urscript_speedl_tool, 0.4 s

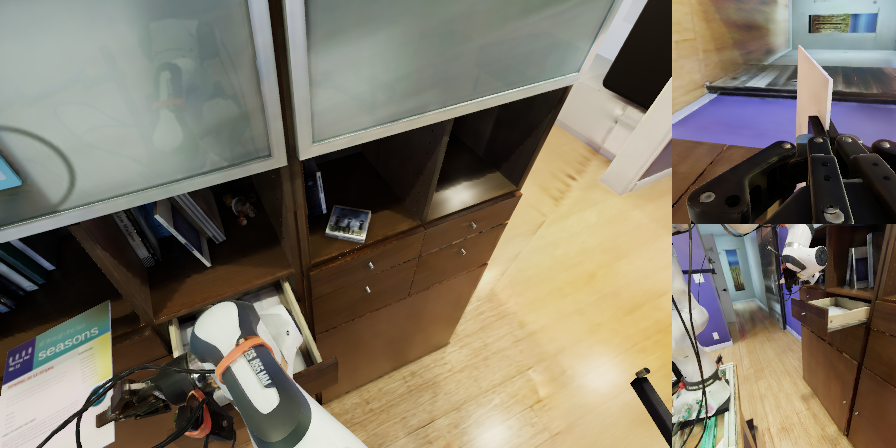R -379 671 172, -89 23 -39, -21 -97 -8, 3. Camera 1123, 0 74 67, 100 0 0

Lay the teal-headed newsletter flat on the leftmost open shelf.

speedl(in_tool([-0.141, -0.007, -0.006, 0.02, -0.01, 0.01]), a=5)
rq_move(255)
